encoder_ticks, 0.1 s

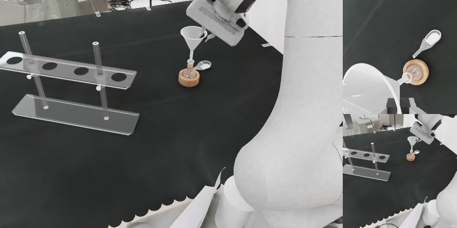R joints -6 29 -9 -105 45 131 31, 652 -105 195, 22 42 -88, -45 -75 -48, 3. Camera -184 309 719, 67 -25 -70, -31 -95 4
1979,2374,1944,851,2558,3542,2397,3

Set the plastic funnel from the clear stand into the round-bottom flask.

1977,2380,1947,853,2567,3546,2382,0
